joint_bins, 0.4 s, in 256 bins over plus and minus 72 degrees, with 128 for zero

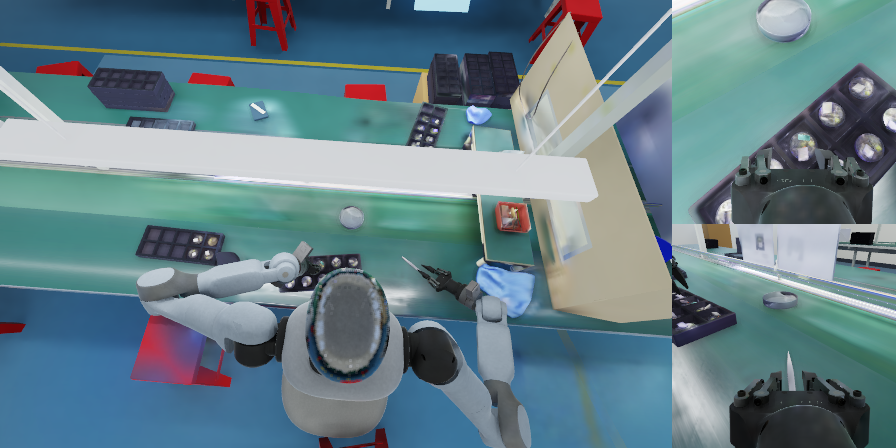R joints -100 48 54 98 27 5 -57, 331 -319 43, 57 68 -45, 76 -65 0, 25. L joints 15 -23 47 -137 -103 41 -53, 316 125 61, 35 -23 -91, -56 -83 0, 56. Camera -34 18 1237, 41 2 -91, 8 -100 1

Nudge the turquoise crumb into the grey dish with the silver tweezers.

131 127 126 125 128 130 126 62 118 124 138 129 122 127 124 138
